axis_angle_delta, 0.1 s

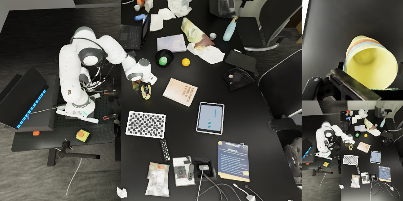R 467 129 130, 0 1 -100, -13 99 1, 88. Camera 461 -681 1495, 3 46 -89, 100 -7 0

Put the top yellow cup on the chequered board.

position: 0.2 -0.3 -0.1; rotation: -0.53 -0.36 -0.76 0.1
